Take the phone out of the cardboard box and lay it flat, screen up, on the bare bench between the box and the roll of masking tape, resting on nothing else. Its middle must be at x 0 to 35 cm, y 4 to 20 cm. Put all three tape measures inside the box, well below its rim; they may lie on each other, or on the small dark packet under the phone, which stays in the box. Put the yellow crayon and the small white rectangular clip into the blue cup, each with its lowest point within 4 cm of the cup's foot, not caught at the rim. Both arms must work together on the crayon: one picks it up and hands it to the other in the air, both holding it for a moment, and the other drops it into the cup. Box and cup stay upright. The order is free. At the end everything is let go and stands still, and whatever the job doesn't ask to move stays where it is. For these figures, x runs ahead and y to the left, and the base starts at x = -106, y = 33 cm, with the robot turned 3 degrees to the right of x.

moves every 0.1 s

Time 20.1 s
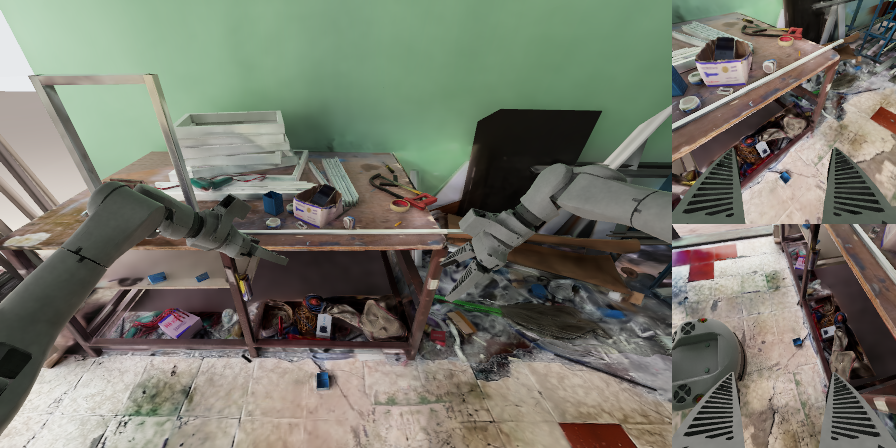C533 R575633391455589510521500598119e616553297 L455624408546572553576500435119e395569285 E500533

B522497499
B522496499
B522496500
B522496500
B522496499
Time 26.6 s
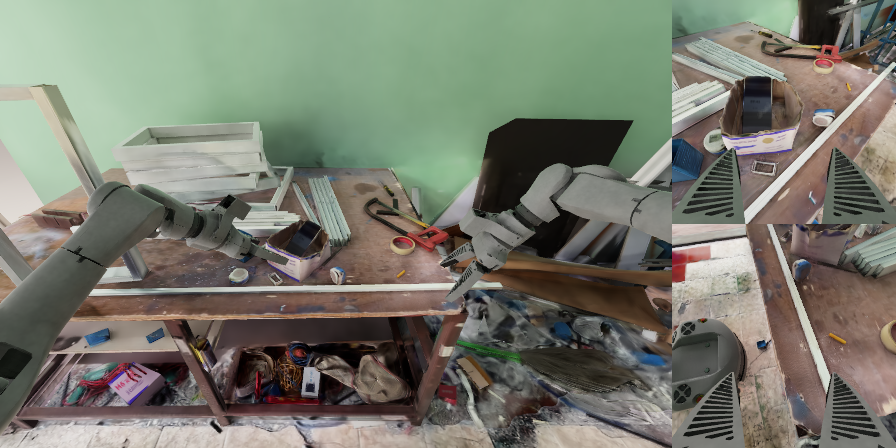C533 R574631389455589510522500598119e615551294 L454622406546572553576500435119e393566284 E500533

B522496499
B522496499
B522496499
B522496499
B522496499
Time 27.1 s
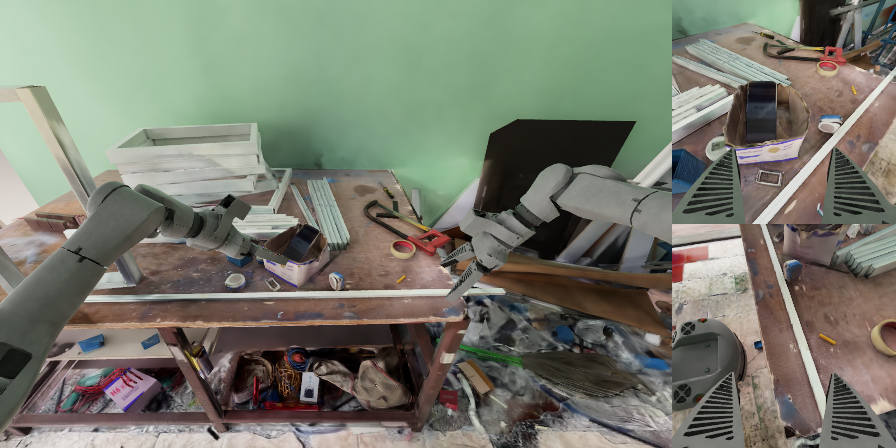C534 R578637384455589509521500598119e619557290 L458628401546572553576500435119e398573278 E500533

B522496499
B522496499
B522495499
B522495499
B522495499
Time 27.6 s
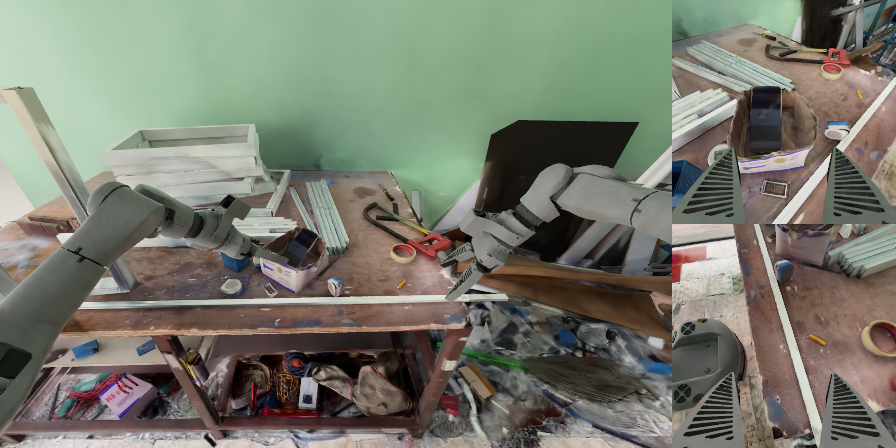C533 R573635387455589510521500598119e614554293 L453625405546572553576500435119e393570282 E500533

B522496499
B522496499
B521496500
B521496500
B521496499
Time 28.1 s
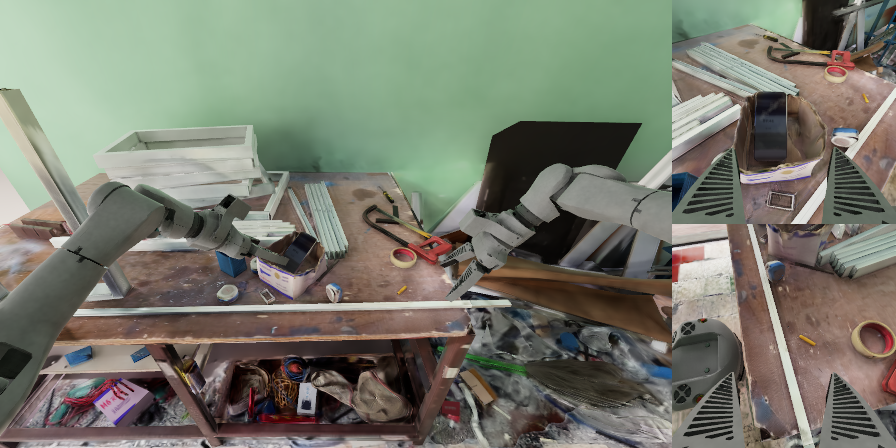C533 R576634385455589510522500598119e617553290 L457624403546572552575500434119e395569280 E500533

B522496499
B522496499
B522496499
B522496499
B522495499
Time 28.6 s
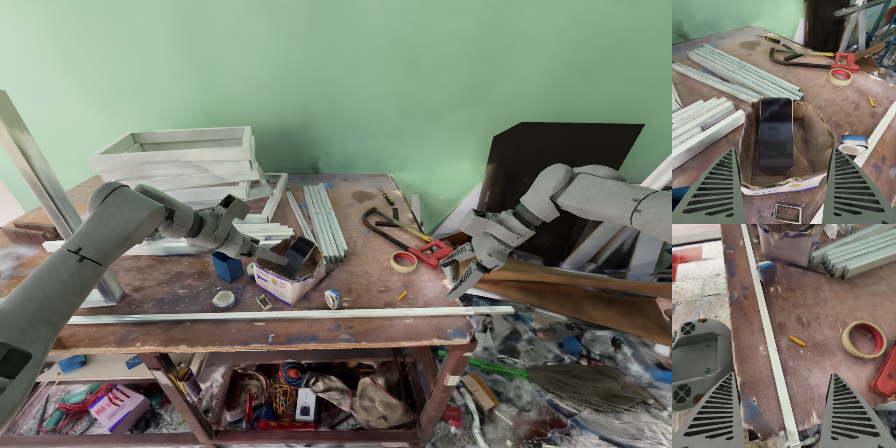C533 R573631383455589509520500598119e615550289 L453621399545572553577500436119e394566275 E500533

B522495499
B517496500
B512497500
B507498500
hold
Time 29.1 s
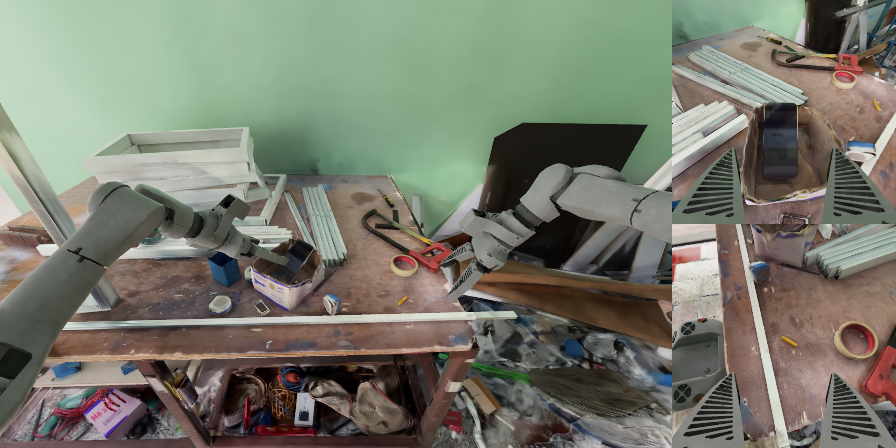C532 R575633388455589509521500598119e616552294 L455623405546572553576499435119e394568282 E500533

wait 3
B506498500
B511499500
B515499500
B514499500
B511499500
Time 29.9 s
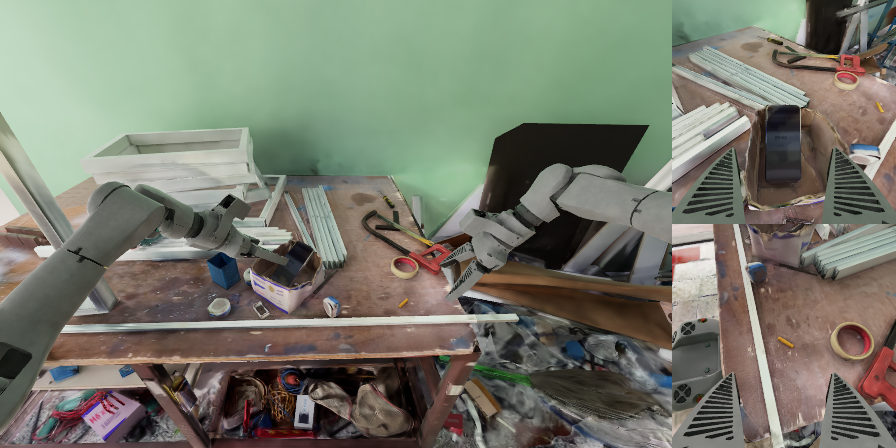C533 R576637386455589510523500597119e616556291 L456627405546572552575499434119e394572282 E500533

B507499499
hold
hold
hold
hold
L502506502500500500471
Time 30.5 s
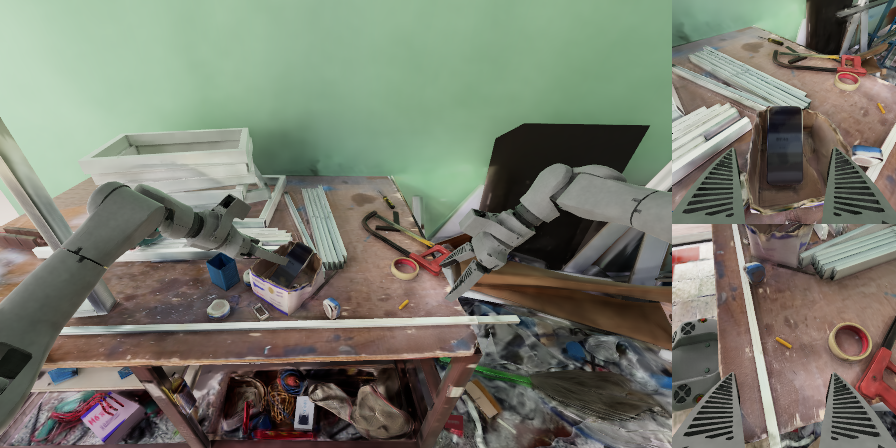C533 R573633387455589509521500598119e614552293 L453624404546572553576499435111e393568281 E500533

L504511504500500500471
L504514505501501501488
L503512505
L503512505
L503514505
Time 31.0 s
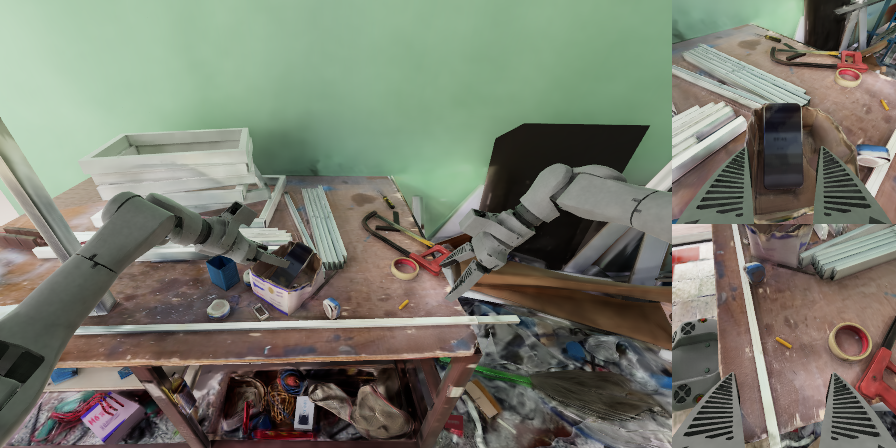C533 R573633387455589509521500598119e614552293 L456629406546572553575500434089e395570282 E500533

L504515506
L503512505
L503511506
L504512507
L505512508
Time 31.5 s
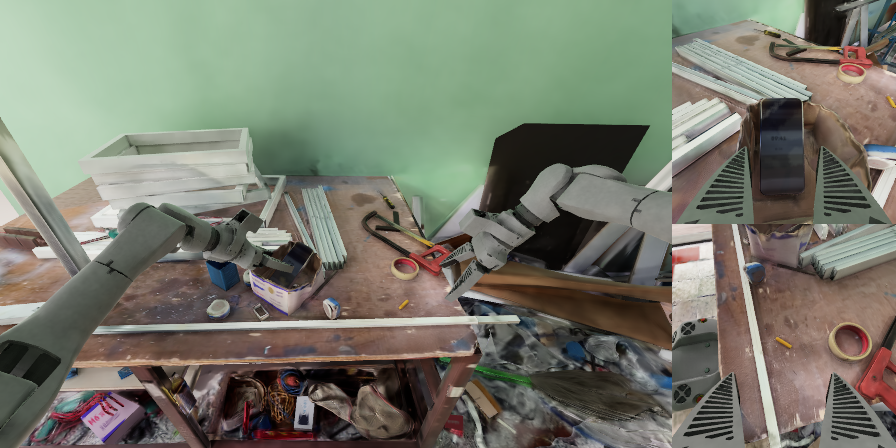C533 R573633387455589509521500598119e614552293 L458636408546572552575500434089e397572283 E500533

L505511509
L504511509
L504512509
L503508507
L503507506
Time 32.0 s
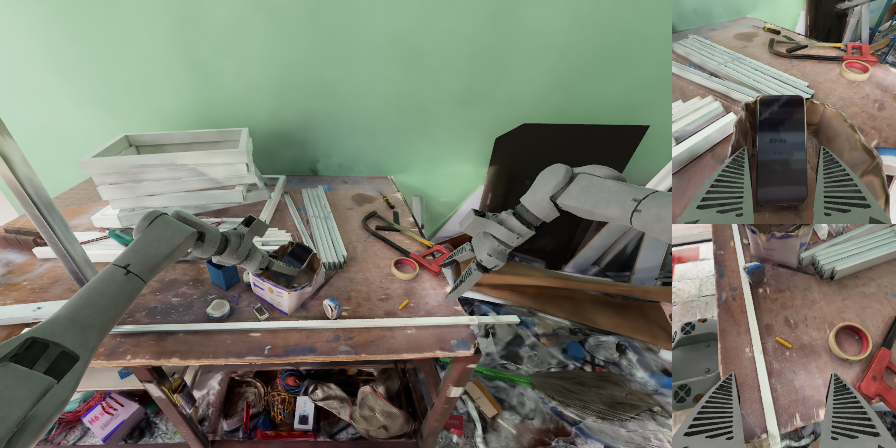C533 R573633387455589509521500598119e614552293 L461641411546572552575500434089e400573286 E500533

L504510508
L505512508
L505511509
L505512509
L504512509
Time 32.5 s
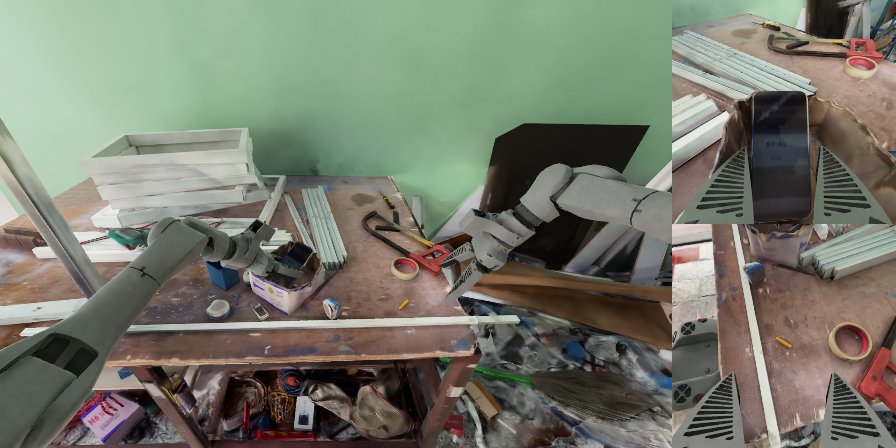C533 R573633387455589509521500598119e614552293 L463647414546572552575500434089e403574288 E500533

L502508506
L500502504
L499501502
L499501502500500500460
L499501501500500500460
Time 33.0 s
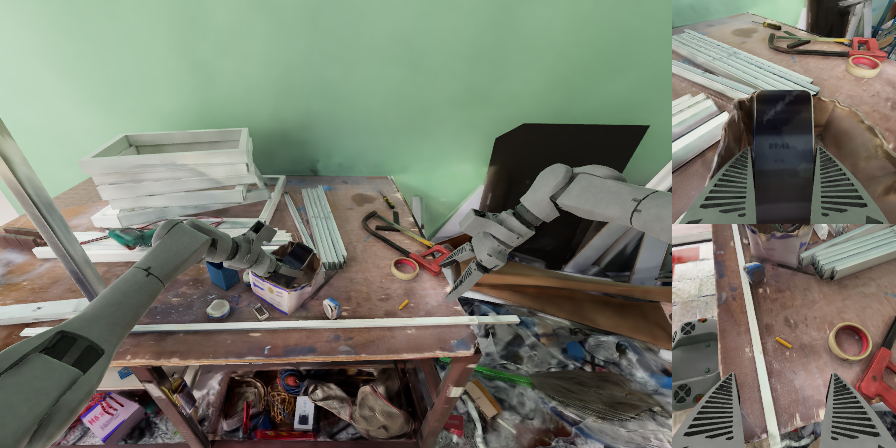C533 R573633387455589509521500598119e614552293 L464648415546572553575500434081e404574289 E500533

L500500500500500500460
L500500500500500500460
L500494500500500500460
L500488500
L500484501
